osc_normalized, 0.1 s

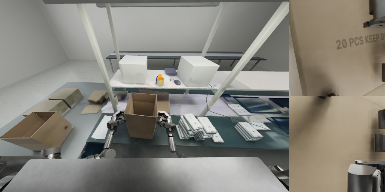R 445 -110 271, 19 95 26, -93 9 37, 58, tips -59 -57 142, -75 -126 141, -48 -138 137, -5 -90 65. L 457 149 275, -1 -96 26, 96 -8 -27, 62, tips -58 78 132, -69 144 127, -51 180 130, -11 105 32. Base. Camera 56 1 860, 76 -1 -65, -1 -100 0

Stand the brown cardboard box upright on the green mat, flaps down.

[0.000, 0.000, -0.008, 0.002, -0.004, 0.002, -0.01, 0.000, 0.000, 0.000, 0.000, 0.000, 0.000, 0.000, 0.000, 0.000, 0.000, 0.000, 0.000, 0.000, -0.002, -0.007, 0.000, 0.000, 0.000, 0.05, 0.000, 0.000, 0.000, 0.000, 0.000, 0.000, 0.000, 0.000, 0.000, 0.000, 0.000, 0.000, 0.000, 0.000, 0.000]
